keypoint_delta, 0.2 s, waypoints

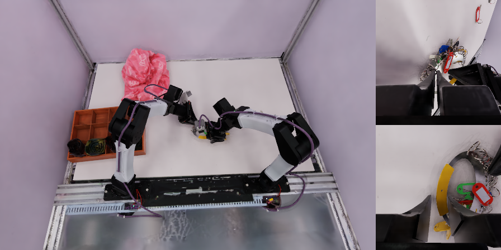R 109 921 410, -58 81 -9, -15 0 99, 32. L 42 918 498, 78 63 7, 63 -77 -8, 3. Camera 947, 0 89 47, 100 0 0

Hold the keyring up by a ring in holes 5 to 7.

R501500500500501494499501503 L499500500511487500492511503
